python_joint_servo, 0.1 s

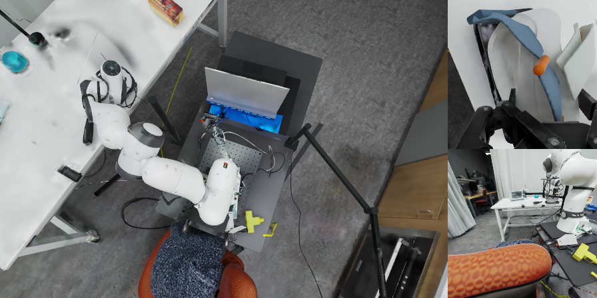R joints -84 55 -41 -84 67 143 51, 743 -338 101, 46 -7 -88, 80 -41 45, 80. Camera -43 61 1273, 9 -23 -97, -94 -34 0
arm.servo_j([-1.465, 0.951, -0.719, -1.459, 1.161, 2.495, 0.894])
arm.gripper.move(0.080)

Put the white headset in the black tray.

arm.servo_j([-1.501, 0.987, -0.687, -1.426, 1.207, 2.520, 0.871])
arm.gripper.move(0.041)
